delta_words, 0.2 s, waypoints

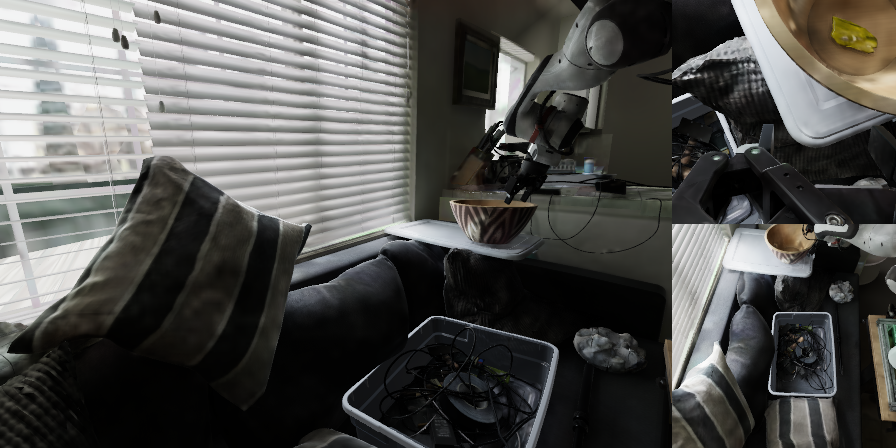R 594 171 1085, -17 89 42, 92 -2 39, 71. Camera 392, -1 21 98, 100 3 0

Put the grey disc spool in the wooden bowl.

R left 12 down 8 near 51 tipaway 1 ccw 4 close 1
